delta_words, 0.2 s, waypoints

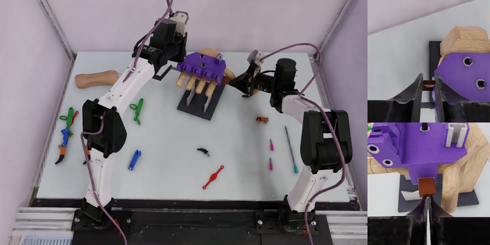R 167 785 634, -88 16 45, 46 1 89, 0. L -18 721 725, 37 50 78, 92 -7 -38, 16. Camera 958, -1 86 51, 100 1 0

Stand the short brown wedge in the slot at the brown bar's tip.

R right 0 open 1 L down 2 near 1 tipaway 0 close 2
